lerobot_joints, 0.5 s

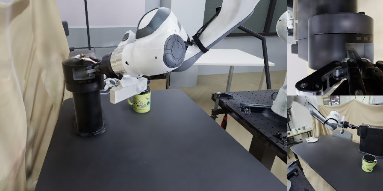R joints 47 49 -51 -99 -70 150 128, 783 -61 272, 61 -73 -32, 77 64 -1, 0. Camera 719 602 460, -16 -90 -39, -98 17 0
{"j1.pos": 46.9, "j2.pos": 49.3, "j3.pos": -50.8, "j4.pos": -98.7, "j5.pos": -69.6, "j6.pos": 149.8, "j7.pos": 127.8, "grip.pos": 0}

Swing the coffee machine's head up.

{"j1.pos": 46.7, "j2.pos": 51.9, "j3.pos": -51.6, "j4.pos": -96.8, "j5.pos": -69.5, "j6.pos": 151.8, "j7.pos": 128.1, "grip.pos": 0}
